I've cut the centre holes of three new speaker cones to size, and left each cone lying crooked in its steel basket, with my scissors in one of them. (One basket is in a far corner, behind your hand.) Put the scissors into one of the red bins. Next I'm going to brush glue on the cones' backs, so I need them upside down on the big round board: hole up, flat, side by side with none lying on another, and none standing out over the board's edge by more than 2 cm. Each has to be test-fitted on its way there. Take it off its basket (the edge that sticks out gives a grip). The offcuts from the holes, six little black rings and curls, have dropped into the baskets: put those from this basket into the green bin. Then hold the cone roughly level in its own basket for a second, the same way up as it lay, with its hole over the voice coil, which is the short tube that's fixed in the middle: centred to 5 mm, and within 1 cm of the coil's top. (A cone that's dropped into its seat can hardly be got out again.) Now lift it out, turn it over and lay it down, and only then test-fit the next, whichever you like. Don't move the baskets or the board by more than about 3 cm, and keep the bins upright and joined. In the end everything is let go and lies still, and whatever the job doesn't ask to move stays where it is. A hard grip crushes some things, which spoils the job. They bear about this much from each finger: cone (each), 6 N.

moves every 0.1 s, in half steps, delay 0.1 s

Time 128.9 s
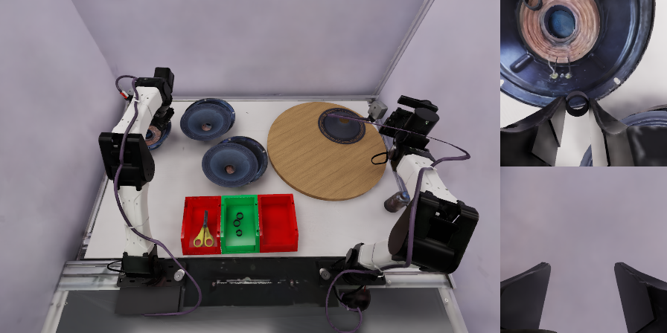C560 R631647387536523590512403520070 L420685401454584528543493590023

L575442451496540495490
L578444452498542494490
L570448455500538496490
L573446456504542494490
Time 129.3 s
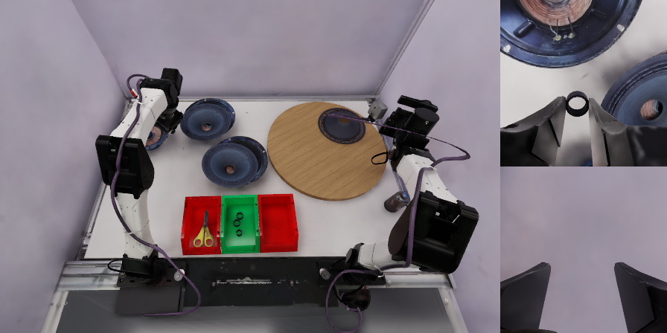C560 R631647387536523590512403520070 L429682394460587530557497582023

L575446456504544494490
L564452460505538496490
L568452461507542495490
L570456455507544495490
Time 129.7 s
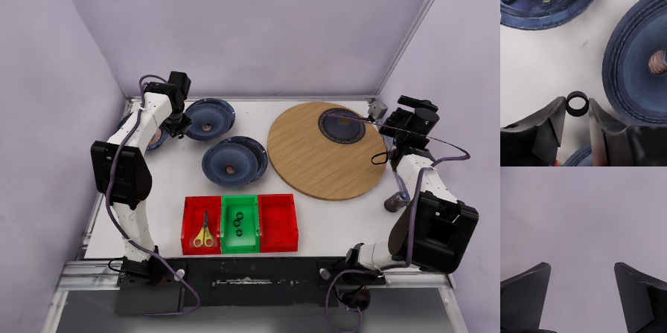C560 R631647387536523590512403520070 L438679387468588535571497570023

L559462460505538496490
L565458458507542495490
L567458457508546492490
L553466461507538495490
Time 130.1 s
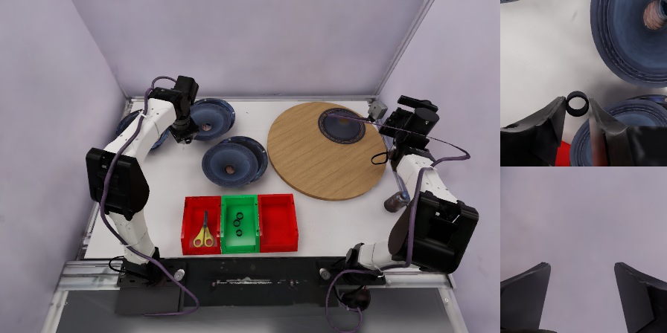C560 R631647387536523590512403520070 L448677378478590539584497553023

L559464456507542495490
L563464454508546494490
L551472461507538495490
L556470457506542493490
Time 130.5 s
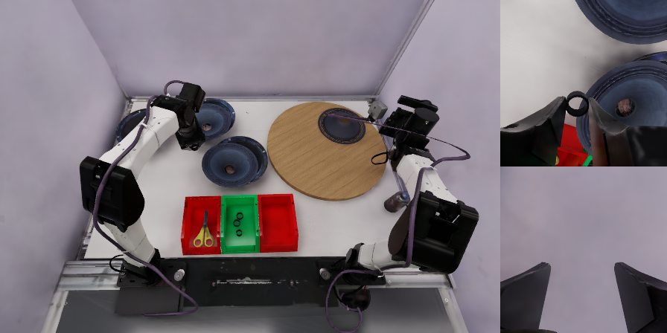C560 R631647387536523590512403520070 L455676371486590541592497538023

L558468456508546492490
L566474444508554492490
L573472435508560492490
L572472439510560492490
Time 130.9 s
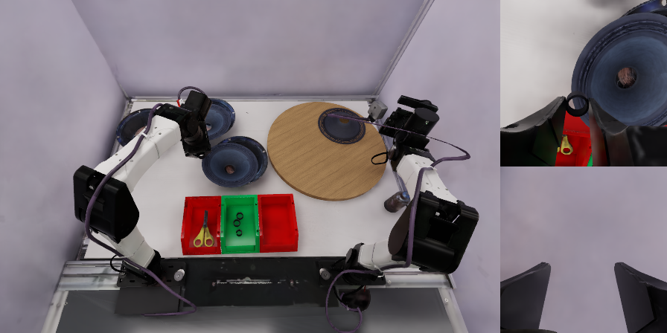C560 R631647387536523590512403520070 L462676362497591542598495517023

L569474441510560492490
L565482443510560492490
L565484443510560492490
L566486444511562491490
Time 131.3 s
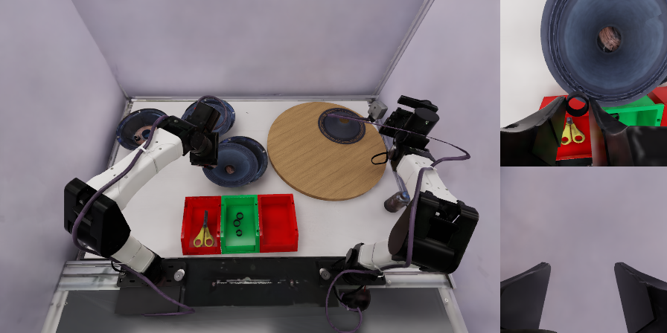C560 R631647387536523590512403520070 L470676352510591541599494489023

L564488445513562490490
L564490445512562488490
L562492446514562488490
L563492450514562488490
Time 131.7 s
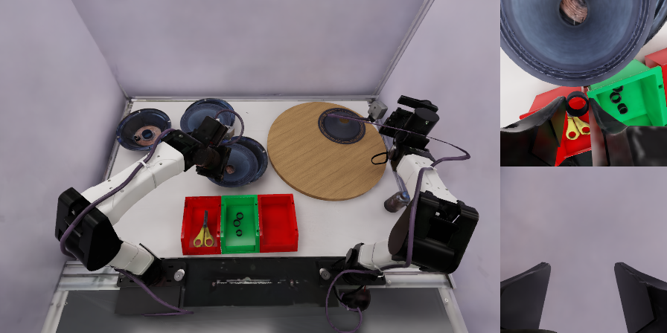C560 R631647387536523590512403520070 L478678343523590537592492462023

L565496449514562488490
L565496449515562485490
L565498447515560485490
L563500448515560483490
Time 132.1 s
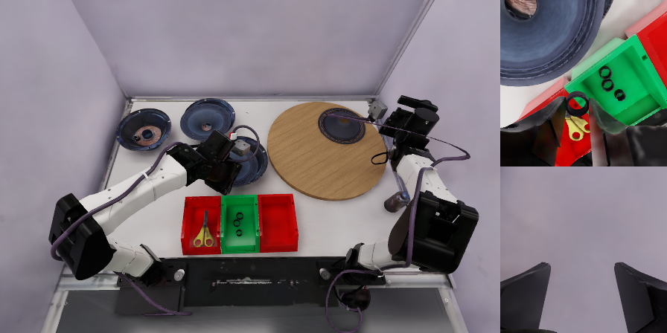C560 R631647387536523590512403520070 L484682334534589531578492438023

L563498448516560482490
L560500451516560480490
L557500450516558480490
L554500453516554480490
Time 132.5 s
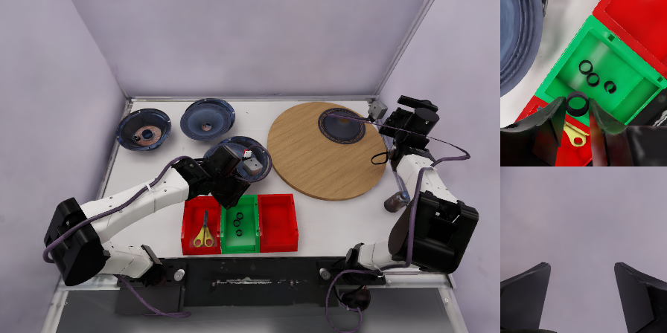C560 R631647387536523590512403520070 L490686325544587523558492419023

L554502453516552480490
L549510458514548481490
L547516461513544479490
L539530475511532480490
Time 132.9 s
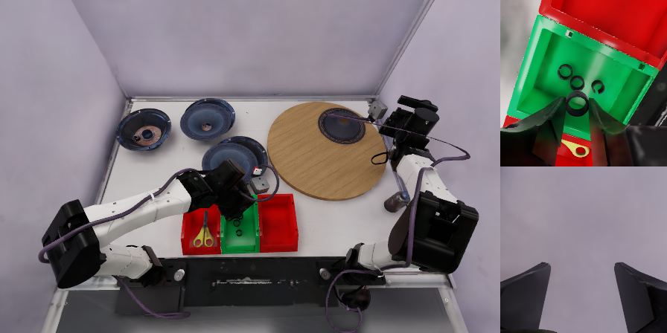C560 R631647387536523590512403520070 L494693317551584515537493407023

L534534488510520483490
L532518499508512484490
L533514506506508484490
L533516506505508487490
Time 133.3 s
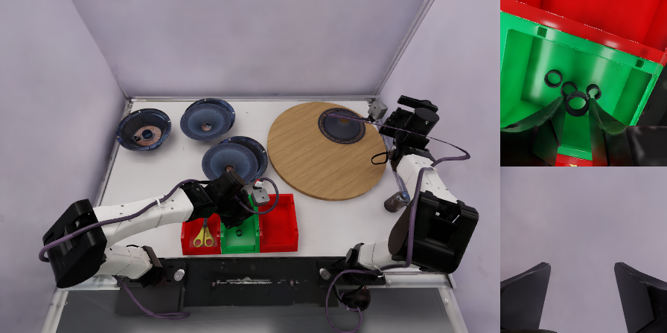C560 R631647387536523590512403520070 L495698317554583515533495406023

L526524500504508488490
L523514499502508490490
L523508499502506488490
L524502501502506488490
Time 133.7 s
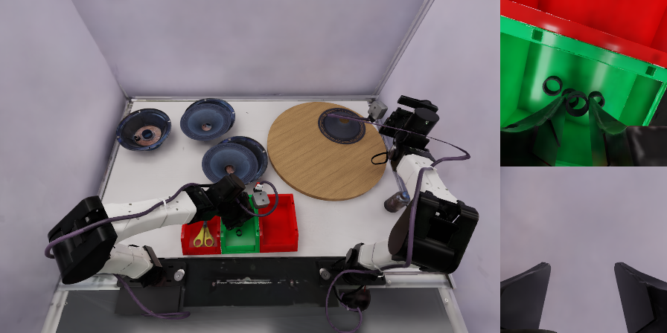C560 R631647387536523590512403520070 L496702317555582515533495406023

L523508497502506490490
L518510497501506491490
L518510497501506491490
L518508497501506491490
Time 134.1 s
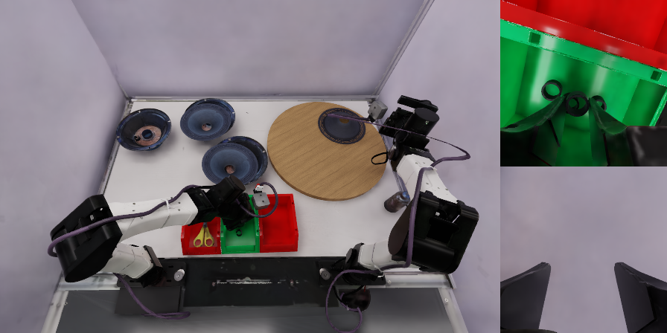C560 R631647387536523590512403520070 L496705317556582515532495406023

L518504497501506491490
L518500497501506493490
L521494498501506493490
L519492499501506493490
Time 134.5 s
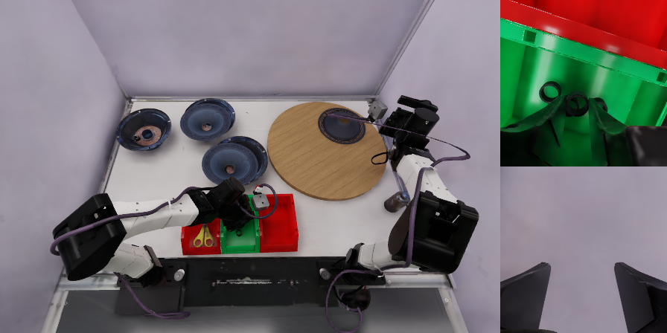C560 R631647387536523590512403520070 L496706317556581515532495406023

L518492497500506494490
L518492497501506493490
L518492497500506494490
L514492498500504494490
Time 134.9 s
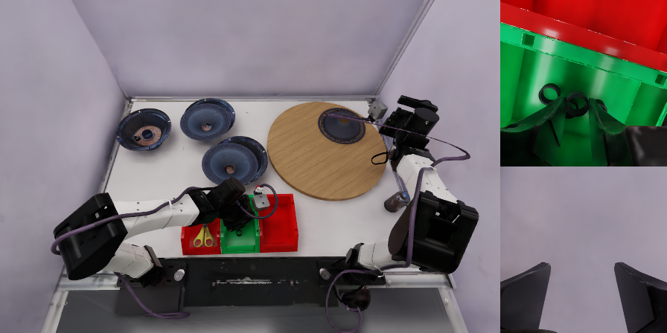C560 R631647387536523590512403520070 L497706316557581514531495405023

L509494501
L505494502
L503494503
L502496504
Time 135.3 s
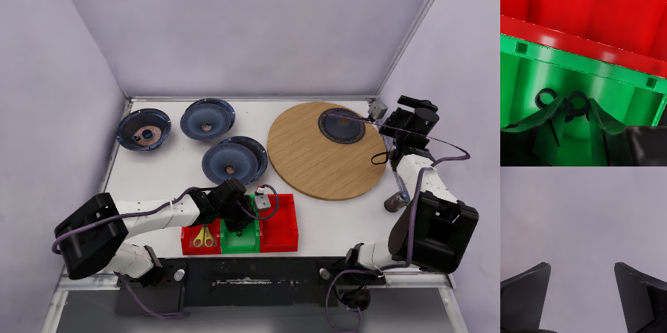C560 R631647387536523590512403520070 L498706316559580513529494405023

L502496504
L502496504
L502496504
L502496504
L502496504
L502496504
L502496504
L501496502
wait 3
L500500500500500500517
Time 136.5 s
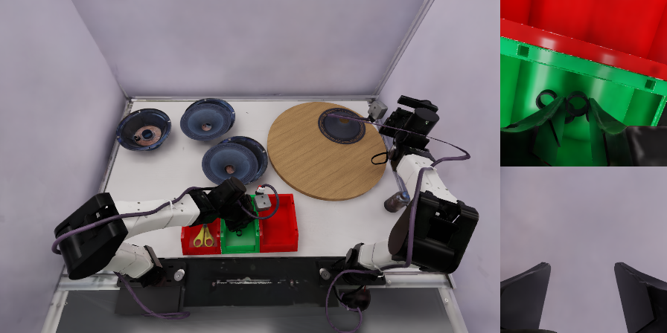C560 R631647387536523590512403520070 L498706316559580513529494405023

L500500500501500502517
L500500500501500502515
hold
L496502500
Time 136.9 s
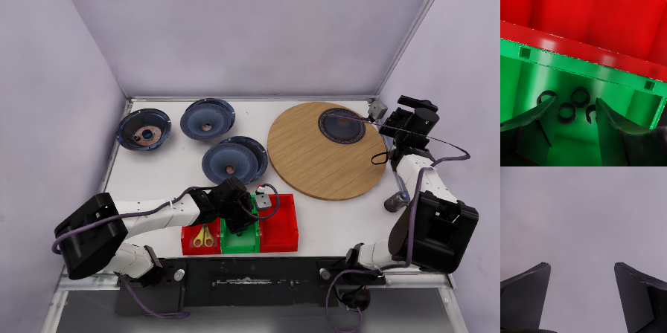C560 R631647387536523590512403520070 L499705316559579513529494405038

L496504500
L496504500
L498486501
L498468501
L499432503
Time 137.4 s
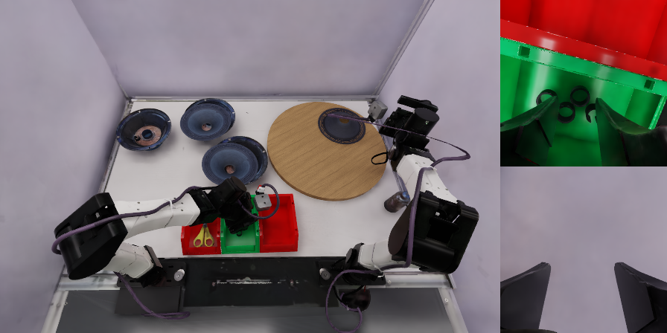C560 R631647387536523590512403520070 L498703316558580513529493405038

L498404501
L483388522504498500507
L464390543507498506507
L444426558507498512505
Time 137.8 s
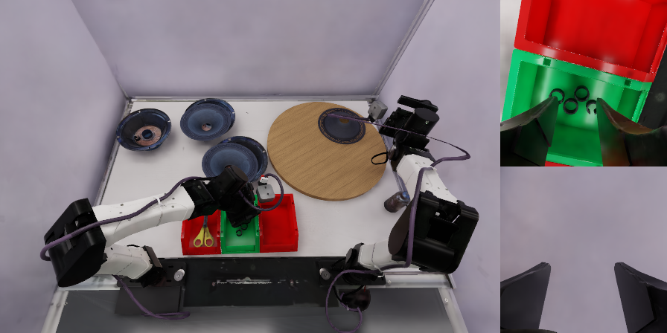C560 R631647387536523590512403520070 L499685322561577517530497405045

L430456566506498515500
L429478558504502516500
L447490535501506513500
L455488538502506510500
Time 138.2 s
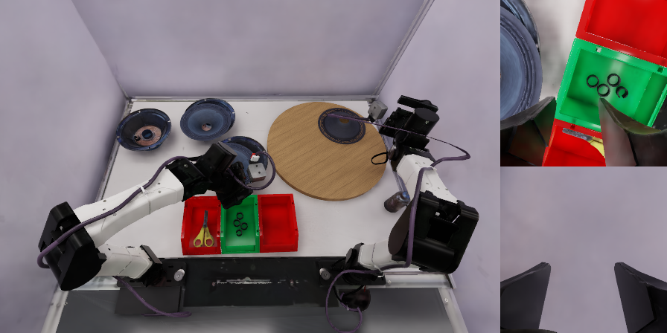C560 R631647387536523590512403520070 L491679332556580523534504406045

L455490543501506508500
L446488557501504508500
L457492546500504506500
L458494544500506504500
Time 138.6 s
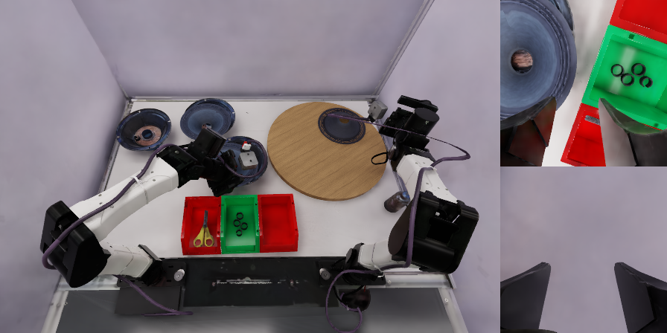C560 R631647387536523590512403520070 L483676341552581527536508407045

L457496542500506504500
L447492555500502504500
L458494544
L457496542499502503500
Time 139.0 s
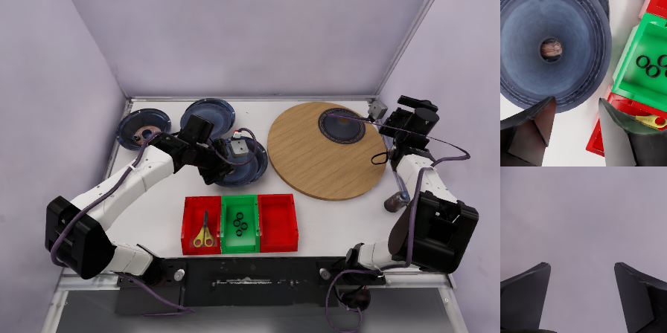C560 R631647387536523590512403520070 L476674350549582530537511408045

L454498541499502503500
L443496554499500503500
L455500543
L456502540497500499500
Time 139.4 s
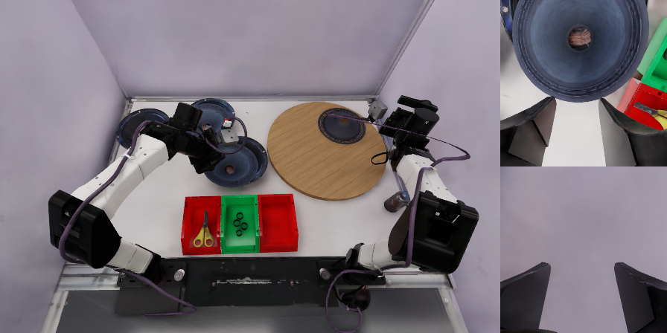C560 R631647387536523590512403520070 L468673358546583533540514409045

L454506541496500500500
L444504554497496497500
L453504543
L453508539497498497500
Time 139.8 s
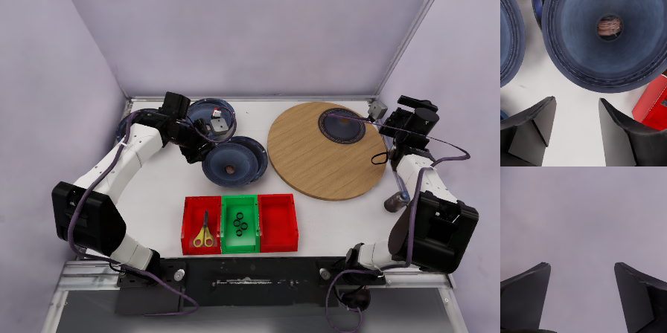C560 R631647387536523590512403520070 L459672366544583535543515411045

L453506537495498498500
L441504551496496495500
L453508537494496496500
L452512531494496496500
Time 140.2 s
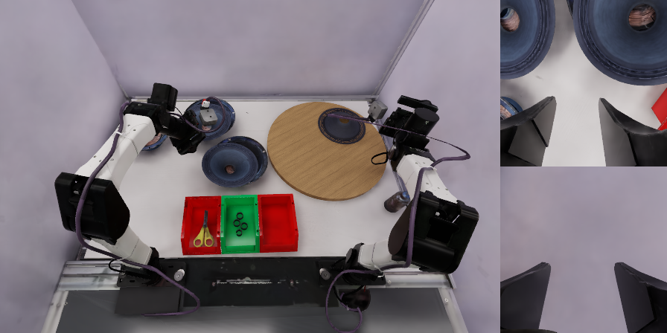C560 R631647387536523590512403520070 L451672374541583537547516413045

L452512531494496496500
L445508540495494493500
L429512547495490493500
L427516544495490493500
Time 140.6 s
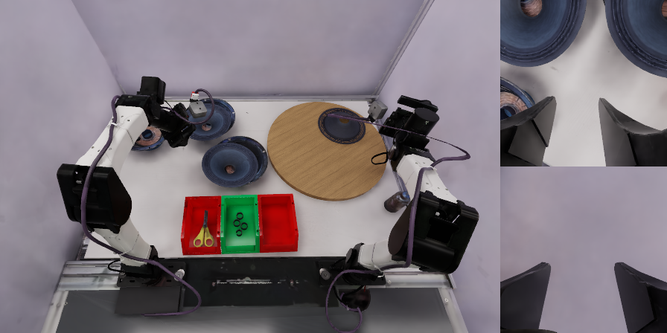C560 R631647387536523590512403520070 L440673382539583540553515416045

L437516535494492492500
L436516533494492492500
L434516534494492492500
L443514528494492492500
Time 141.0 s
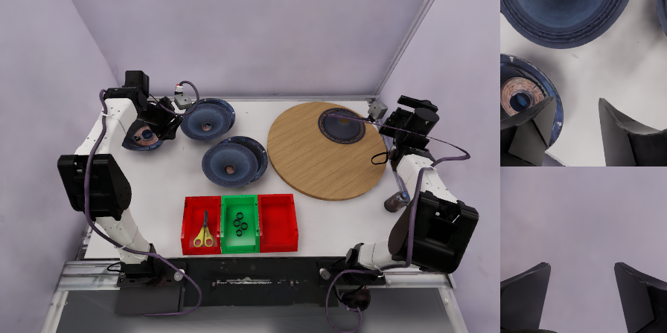C560 R631647387536523590512403520070 L430674388537583542558515420045

L437518526494492490500
L437522524494492490500
L448520520494494490500
L440524518494492490500
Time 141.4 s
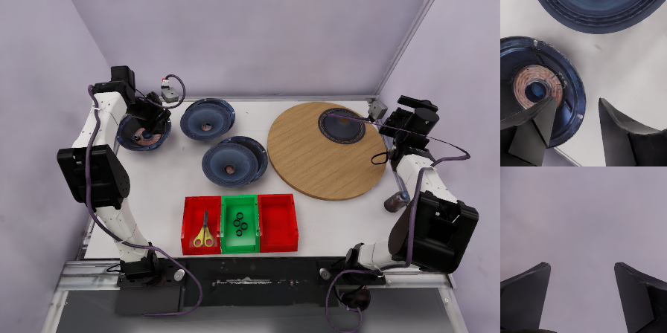C560 R631647387536523590512403520070 L419675394534583544563514424045

L437526515494490490500
L455520512495494489500
L446524510495492489500
L443528509495492489500
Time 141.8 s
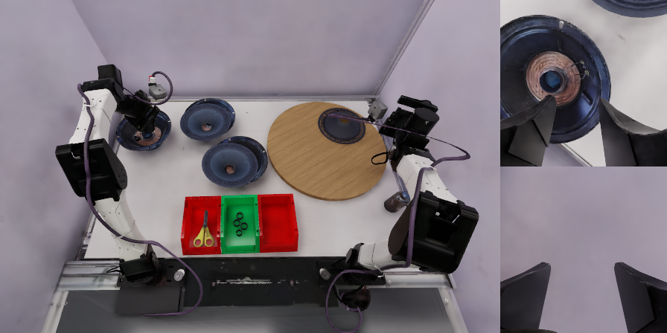C560 R631647387536523590512403520070 L409678397533583545568512428045

L436530512495490489500
L427534511495490489500
L431538505495490487500
L439538504495492487500
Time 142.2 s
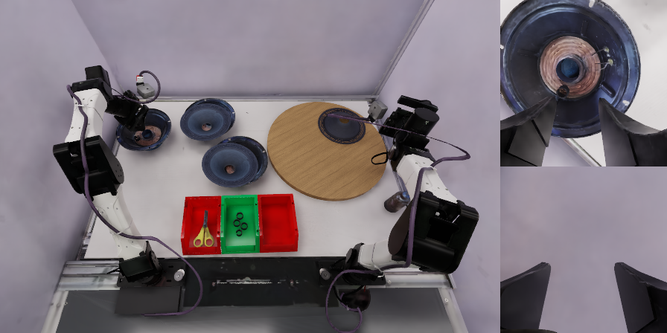C560 R631647387536523590512403520070 L397681401530583547573511433045

L450542499495492487500
L457544501497494488500
L476552499498498490500
L490556502501500491500
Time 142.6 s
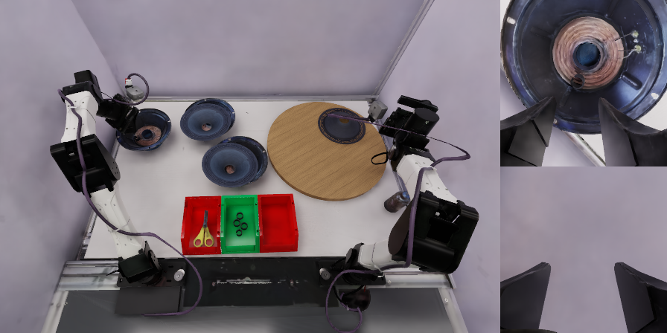C560 R631647387536523590512403520070 L389687401529584547577509437045

L500560506501502491500
L509568505499502492500
L509564505501502491500
L509562505501502491500
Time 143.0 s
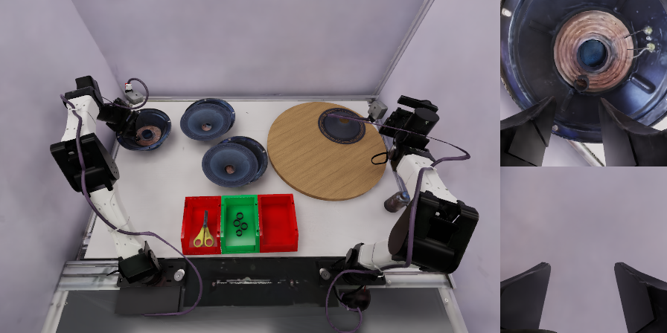C560 R631647387536523590512403520070 L388693402529583547577509437045

L510552502499502492500
L510546502499502492500
L513544499498502490500
L514546496498502490500
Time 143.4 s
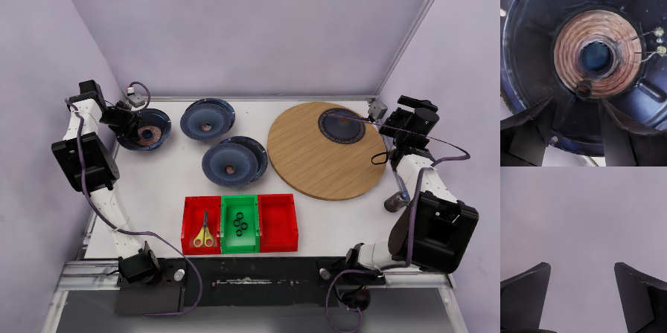C560 R631647387536523590512403520070 L388695403529583548577510437045

L513548495496502491500
L516550496495502489500
L513542495496502491500
L515542494495502489500
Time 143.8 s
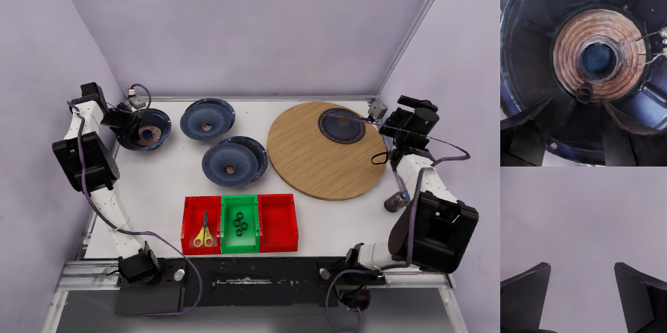C560 R631647387536523590512403520070 L387698403529583548577510437045

L514540492495502489500
L514536492495502489500
L515536489495502489500
L515532489495502489500
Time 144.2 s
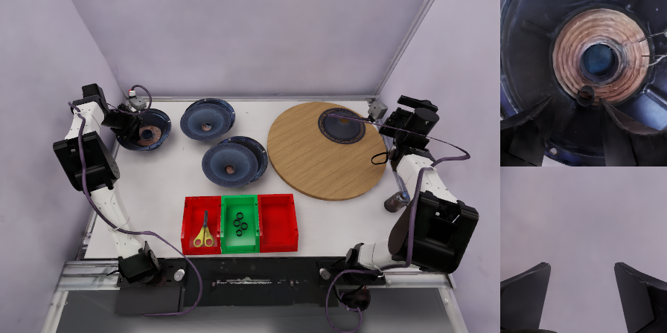C560 R631647387536523590512403520070 L387699404529583548577510437045

L515530489495502489500
L516528491496502491500
L516528491496502491500
L514526492496502491500
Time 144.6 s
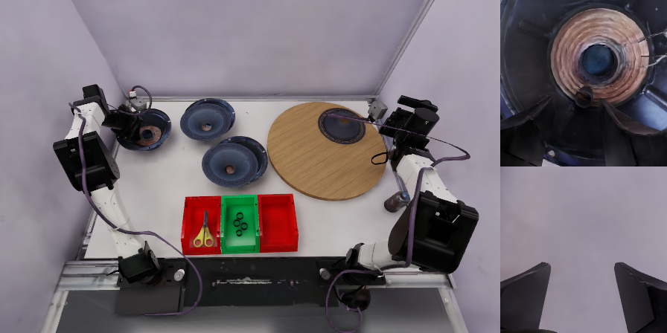C560 R631647387536523590512403520070 L388701403530583547577509437045

L508518494497502493500
L506508498
hold
hold
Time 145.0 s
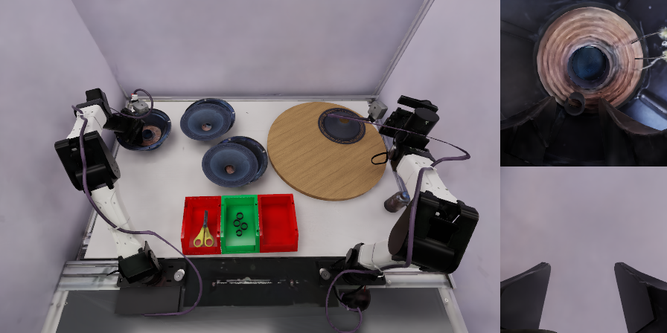C560 R631647387536523590512403520070 L390703402533582546576505436045

hold
hold
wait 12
L498498501501500502465
L500498500501500502465
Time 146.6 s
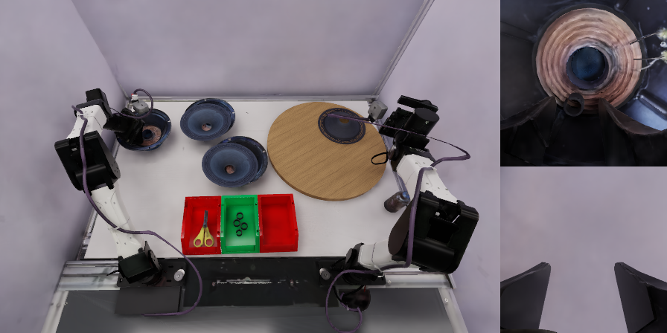C560 R631647387536523590512403520070 L390704402534582546576505436028

L498496501501498502474
L498496501501498502491
L496494502501498502491
L496494502501498502491
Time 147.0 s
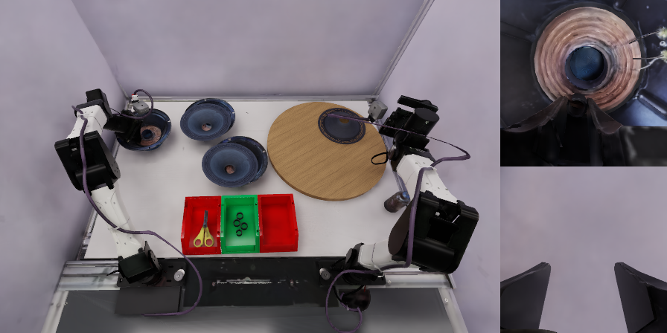C560 R631647387536523590512403520070 L390704402533582546576505436020

L496494502
L496494502
L496494502
L496494502
L496496502
L496496502
L498496501
L498496501
L501496502
L501496502
